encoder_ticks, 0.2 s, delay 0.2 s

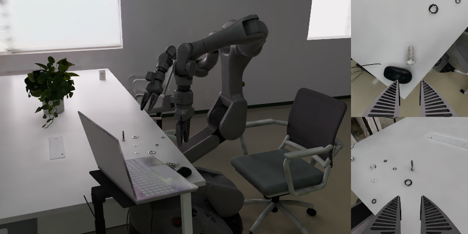R joints -103 -44 24 -145 36 -79 32, 428 -214 132, 52 44 -73, 60 -80 -6, 45. L joints -56 59 153 -114 -79 63 -25, 413 343 152, 0 0 -100, -77 -64 0, 45. Camera 964 1745 817, -32 -88 -34, -94 34 0
873,1553,2322,401,2459,1147,2416,45,1408,2723,3791,748,1154,2769,1766,45

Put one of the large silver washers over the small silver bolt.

969,1409,2245,490,2964,1145,1947,45,1398,2707,3810,752,1140,2753,1770,47
